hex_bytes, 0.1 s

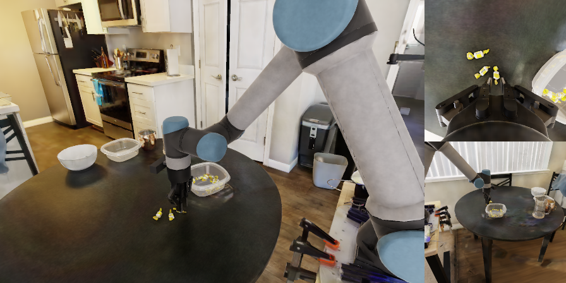R -109 512 627, 0 100 -1, 42 1 91, 22. Camera 551, 0 41 91, 100 1 0

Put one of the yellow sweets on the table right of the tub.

7EF8576FF7FB80993FBCA
